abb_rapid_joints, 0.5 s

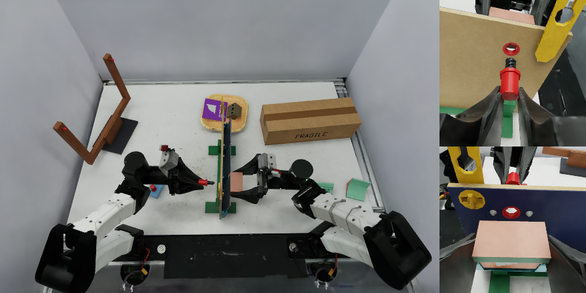R joints 33 62 17 48 -55 2, 161 -33 189, 4 100 3, 100 -4 1, 64. L joints -18 61 18 41 74 -11, 164 80 186, -4 -100 -2, -98 3 20, 16. Camera -161 5 959, 51 1 -86, -1 -100 -2
T_ROB_R: MoveAbsJ [32.6,62.1,16.5,47.9,-54.5,2.4], vmax, fine, tool0;
T_ROB_R: g_MoveTo 64.0;
T_ROB_L: MoveAbsJ [-17.9,61.4,18.4,41.2,74.2,-10.7], vmax, fine, tool0;
T_ROB_L: g_MoveTo 16.3;

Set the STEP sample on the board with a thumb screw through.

T_ROB_R: MoveAbsJ [35.2,63.6,17.5,48.1,-51.4,2.2], vmax, fine, tool0;
T_ROB_R: g_MoveTo 22.5;
T_ROB_L: MoveAbsJ [-21.7,62.4,18.8,41.9,69.8,-11.8], vmax, fine, tool0;
T_ROB_L: g_MoveTo 0.0;
